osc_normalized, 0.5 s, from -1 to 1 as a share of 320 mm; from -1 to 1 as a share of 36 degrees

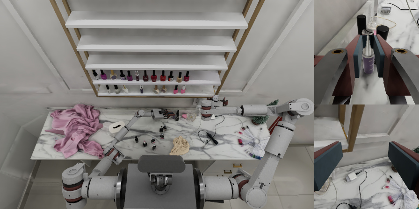R 527 -379 466, 72 -49 -49, -39 -87 30, 59. L 637 -121 79, 25 -89 -38, -96 -26 0, 14. Camera -114 18 1359, 55 0 -83, 0 -100 1

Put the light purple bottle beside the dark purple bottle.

[0.000, 0.000, 0.000, 0.000, 0.000, 0.000, -0.52, 0.004, -0.001, 0.162, -0.002, 0.006, 0.001, 1.00]
